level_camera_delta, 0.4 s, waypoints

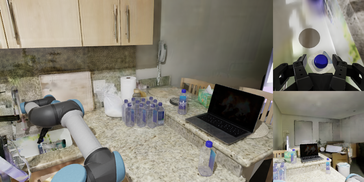R -676 702 1047, -49 87 -11, -23 0 97, 56. Camera 882, 0 31 95, 100 0 0

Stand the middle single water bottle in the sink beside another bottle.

R564387514500528497501
